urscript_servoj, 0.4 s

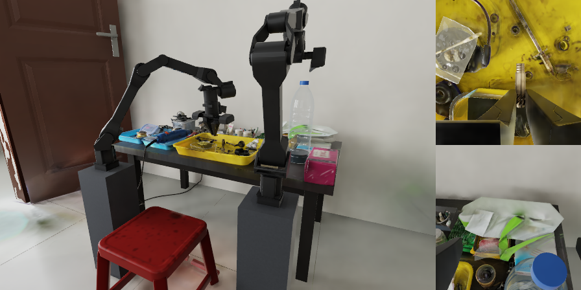R joints 0 68 79 -42 0 -1, 354 -311 347, 86 0 -51, 1 -100 1, 86. L joints -46 122 104 -66 -6 -34, 315 10 88, 15 0 -99, -19 -98 -2, 5. Camera -592 -421 326, 87 40 -28, 41 -91 -1
servoj([-0.0047, 1.1793, 1.3812, -0.7399, -0.0009, -0.0174]) # right
rq_move(0) # right
servoj([-0.8005, 2.1241, 1.8080, -1.1507, -0.1016, -0.6016]) # left
rq_move(239) # left

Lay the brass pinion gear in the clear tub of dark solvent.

servoj([-0.7948, 2.0272, 1.6981, -1.2298, -0.0422, -0.6023]) # left
rq_move(255) # left
